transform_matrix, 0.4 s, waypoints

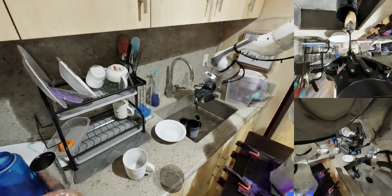R 472 -135 318, 6 91 -40, -99 9 5, 15. Camera 223 600 790, 57 -64 -52, -75 -66 -2
matrix: -0.085 -0.995 0.059 0.472 -0.398 0.088 0.913 -0.135 -0.913 0.054 -0.404 0.318; gripper: 0.015

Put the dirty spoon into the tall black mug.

matrix: -0.057 -0.993 0.101 0.472 -0.316 0.114 0.942 -0.124 -0.947 0.022 -0.320 0.234; gripper: 0.000
